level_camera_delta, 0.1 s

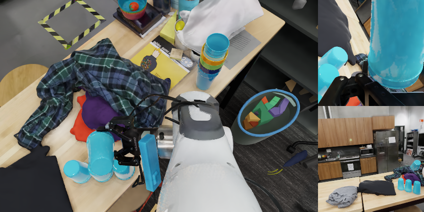R -157 658 174, -97 22 6, -12 -70 70, 73. Camera 909, 0 92 39, 100 0 0

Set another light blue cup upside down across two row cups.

R475511490481501496460
